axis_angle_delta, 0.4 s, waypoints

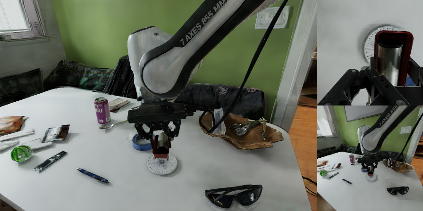R 602 280 86, -6 -9 -99, 68 72 -11, 51. Camera 245 576 441, 70 -57 -42, -64 -77 -3

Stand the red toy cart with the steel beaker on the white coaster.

position: 0.0 0.1 -1.1; rotation: -0.61 -0.72 -0.34 0.2; gripper: 1.1
